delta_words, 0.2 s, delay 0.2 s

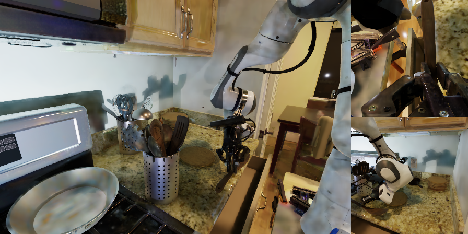R 217 383 550, -20 58 -79, -79 38 48, 18. Camera 452, 1 31 95, 100 -2 0

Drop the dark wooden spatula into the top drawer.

R right 55 down 4 near 3 tipnear 8 cw 2 tipright 7 close 18
